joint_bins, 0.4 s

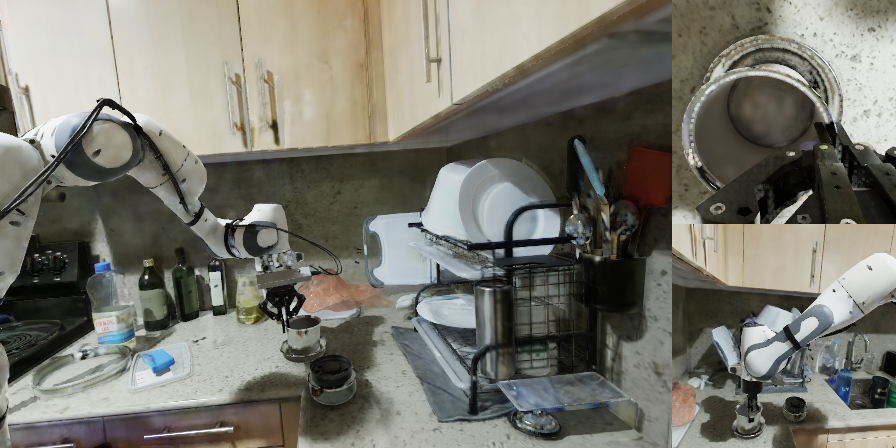R joints 14 22 -1 -111 -2 134 -47, 615 137 84, 4 -2 -100, -87 50 -4, 8. Camera 80 -650 467, 69 72 -11, 71 -70 -7

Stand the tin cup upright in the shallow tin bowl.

128 130 128 128 128 130 128 0
